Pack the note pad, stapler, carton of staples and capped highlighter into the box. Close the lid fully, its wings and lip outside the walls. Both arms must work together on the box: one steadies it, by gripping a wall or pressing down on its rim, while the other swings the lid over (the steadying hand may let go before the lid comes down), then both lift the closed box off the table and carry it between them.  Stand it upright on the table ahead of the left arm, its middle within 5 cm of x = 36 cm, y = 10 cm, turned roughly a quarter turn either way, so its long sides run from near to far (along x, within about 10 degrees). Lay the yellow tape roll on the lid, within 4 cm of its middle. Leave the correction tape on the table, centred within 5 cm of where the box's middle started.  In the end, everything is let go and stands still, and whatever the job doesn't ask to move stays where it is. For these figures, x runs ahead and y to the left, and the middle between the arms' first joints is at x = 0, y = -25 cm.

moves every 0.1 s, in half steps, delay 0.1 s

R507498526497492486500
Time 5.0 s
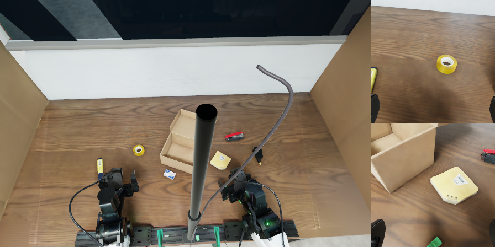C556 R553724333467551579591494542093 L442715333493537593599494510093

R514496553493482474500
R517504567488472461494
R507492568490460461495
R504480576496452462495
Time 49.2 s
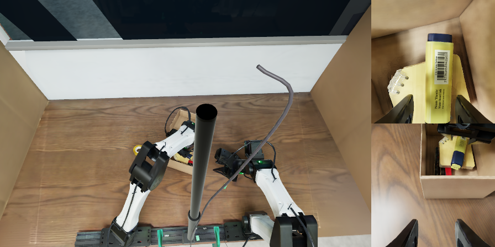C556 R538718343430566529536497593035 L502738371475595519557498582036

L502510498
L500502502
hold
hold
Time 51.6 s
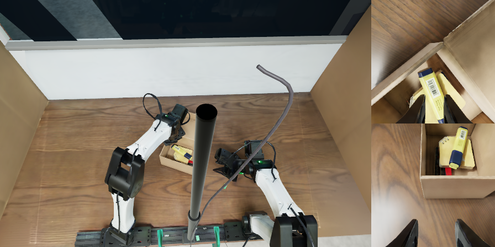C556 R538718343430566529536497593035 L492722379501595531586483549015

L476478503513564483500
L478478503517564481500
L480480503519564481500
L480482501521564481500
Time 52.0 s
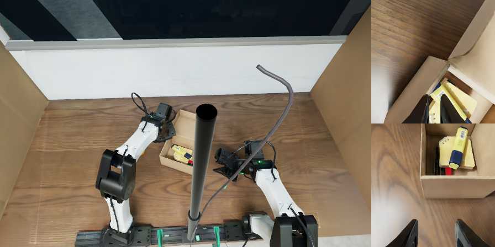C556 R538718343430566529536497593035 L486722382514593534593476528011

L482484501523564481500
L484484499527564481500
L486484501531564481500
L486484499533562482495
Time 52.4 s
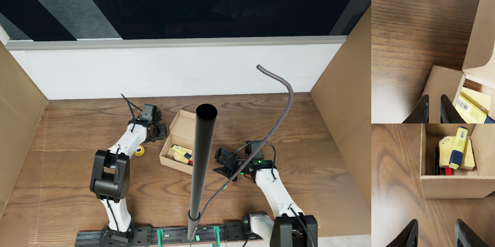C556 R538718343430566529536497593035 L479725385531588537594467499011

L486484501535562480495
L486490499535560480494
L488496499537560480500
L490510498537558482500
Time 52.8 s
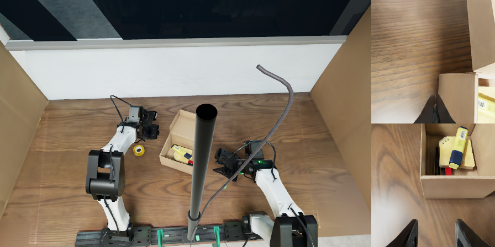C556 R538718343430566529536497593035 L474725388546578542588464471000

L488520495537558482500
R482506505498502500500 L488522493537556482500
R466514508494502500500 L486518495541554482500
R448514510492504500500 L488514495545552480500
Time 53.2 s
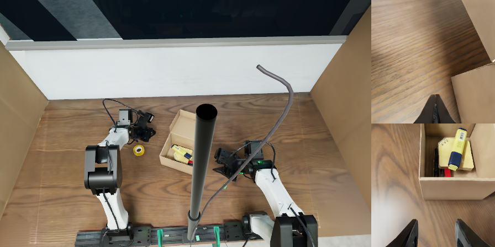C556 R537718344430565529535495594035 L468730390559569542577466446000

R442518509488506499500 L486512495547550480500
R435506517492510500500 L488510493547546480500
R433496527494512500500 L488506493547542480500
R449494526494512500500 L494496492539536482500
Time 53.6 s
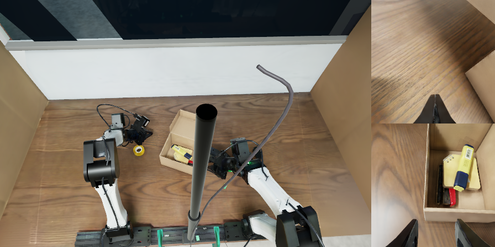C556 R526718345429564528532494594035 L464736392571557542564474427000

R451494528494512500500 L494494496541534482500
R446488534500512500500 L492490504545530482500
R444486531500510500500 L490484510545528482500
R455496526500510500500 L494482510539522484500
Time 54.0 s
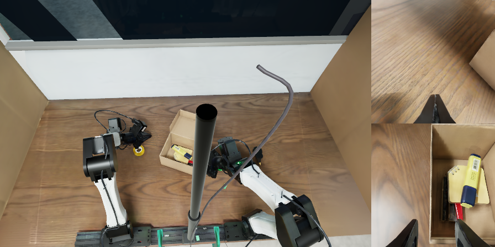C556 R517719347429565528534496594035 L462741392579547540553482417000

R465500522500508500500 L499478514537520486500
R471502519500506500500 L503476514531516487500
R475502517 L502478510525514487500
R475500517 L500476510523512489500
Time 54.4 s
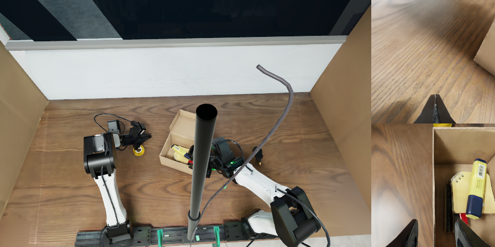C556 R512721348430566528535497594035 L462744393582541540547490412000

R475500517 L500476510523512489500
R477502515 L497476512523510489500
R479504513 L498478510521510489500
R481502513 L498478508519510489500
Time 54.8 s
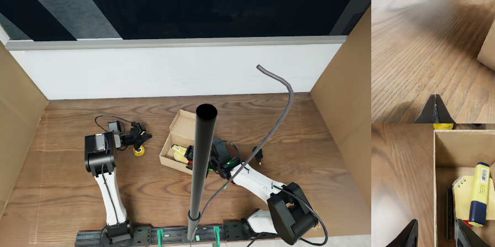C556 R509722348430566528535497594035 L462746394584537540545494411000

R485502511 L498474506516510491500
R490500510 L496470506516508491500
R491498512 L496468506514508491500
R494496510 L496468504512506491500
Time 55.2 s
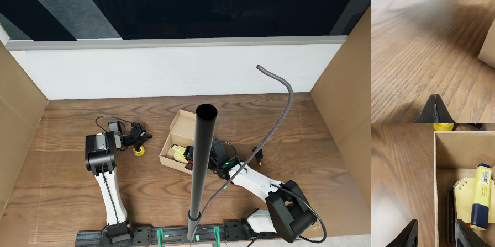C556 R508723348430566528535497593035 L462746394585536539544495410000

R494496510 L496470504512506493500
R492496510 L496474502510506492500
R494496510 L498478502508504494500
R496494510 L500486502506504496500
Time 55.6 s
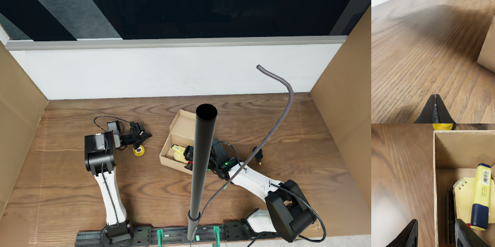C556 R508724348431566529536497593035 L462744395586532539542498409000

R496490508 L502494500
R496490506
R498494504
R498496502
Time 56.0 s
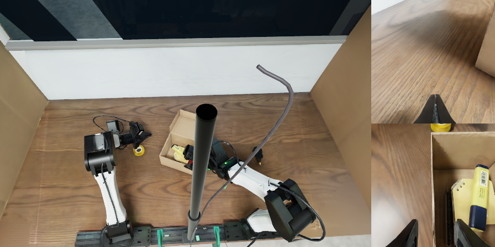C556 R507723349431566530537497593035 L462743395587530538540499409000

hold
hold
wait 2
R498530494496496496500
R499560488492492492500
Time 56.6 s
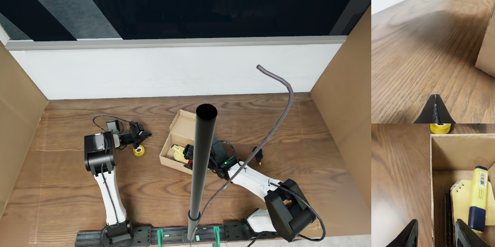C556 R507723350431565530537496593035 L462743395587530538540499409000

R497574486488492489500
R497576484488492489500
R496544490492494494500
R496516496496496498500
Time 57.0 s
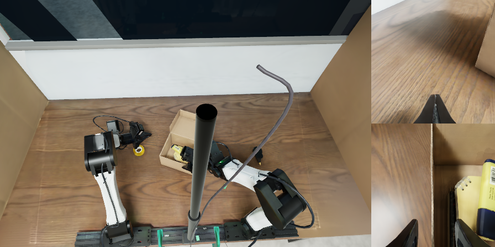C556 R505731351432569526535499594035 L462743395587530538540499409000

R498500496500498500466
R498498498500498500466
R500500496500498500489
hold
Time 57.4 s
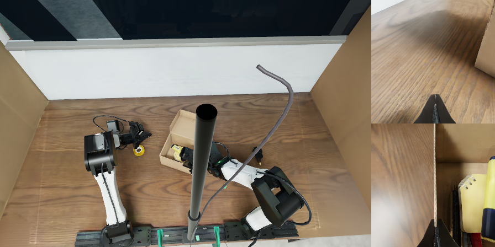C556 R505732350432569525534499594002 L462743395587530538540499409000

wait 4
R510500502500482500499
R520502507500464500499
R524500511500450502499
R522502509502442504499
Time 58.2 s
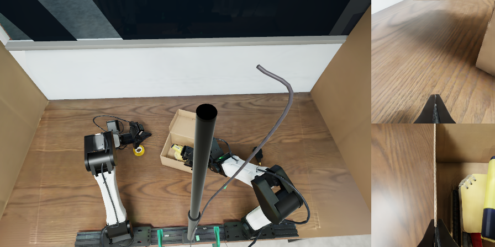C556 R507731352432571519527500596002 L462743395587530539541499409000

R512502501504454506499
R506504498506456508499
R506502496504458508499
R504500502504458508499
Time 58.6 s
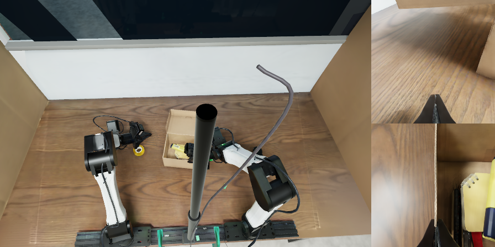C556 R510732355430571505507500600003 L462743395587530539541499409000

R502500498504468508499
R500500498504470508499
R502500500502470506499
R504502508504468506499
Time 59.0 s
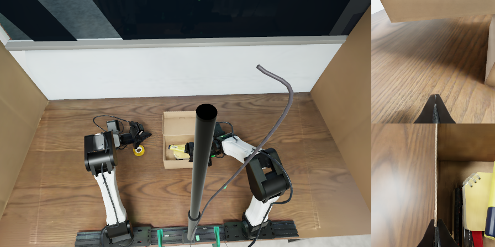C556 R511732355430571494492501600003 L462743395587530539541499409000

R504504508504470508499
R500504502504478508499
R498502498502486508499
R498500496502492506499
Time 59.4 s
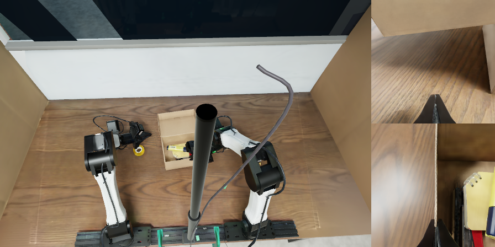C556 R512732357431571486480500598003 L462743395587530539541499409000

R498500498500494506499
R498500498500496506499
R498500500500496506499
R498502498498498506499
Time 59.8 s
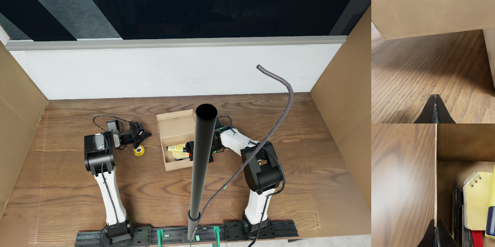C556 R512732356431571485478499598002 L462743395587530539541499409000

hold
hold
hold
hold
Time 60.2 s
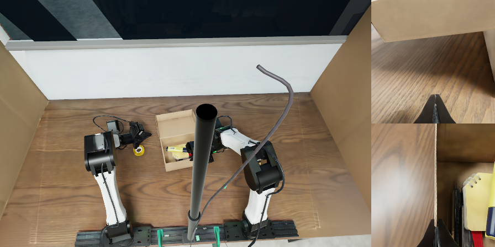C556 R512732356430570484477499597002 L462743395587530539541499409000

hold
hold
L524512499494500500500
L550524498488500499500
L566528501486498499500
